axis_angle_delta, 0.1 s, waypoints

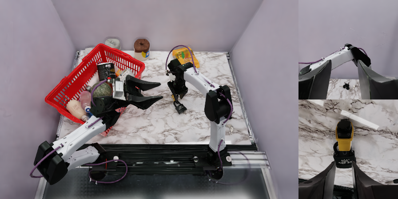R 349 -138 73, 7 3 -100, 44 -90 1, 31. L 165 17 450, 6 -83 55, -99 -12 -6, 48. Camera -151 56 973, 47 -2 -88, 0 -100 2

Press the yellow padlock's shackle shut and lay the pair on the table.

right position: -1.5 -1.4 6.5; rotation: -0.53 0.83 -0.17 0.5; gripper: 3.2
left position: 0.0 0.0 0.0; rotation: -0.35 0.61 -0.71 0.5; gripper: 4.8
